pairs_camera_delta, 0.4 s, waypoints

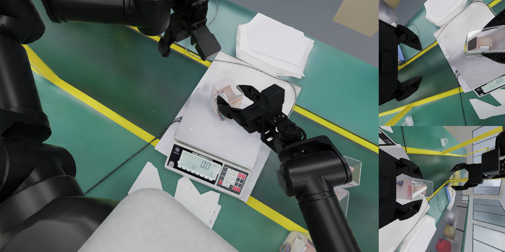R 122 -107 729, -45 -58 68, 87 -46 17, 67. L -31 -243 748, -12 19 98, -86 48 -20, 84. Camera 884, 0 -36 -93

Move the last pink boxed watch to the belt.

R: position x=+35 y=+35 z=-17 rotation rx=+0.0 ry=+2.7 rz=+6.6 grip=-14 | L: position x=+0 y=+0 z=+0 rotation rx=+0.0 ry=+0.1 rz=-0.1 grip=-1
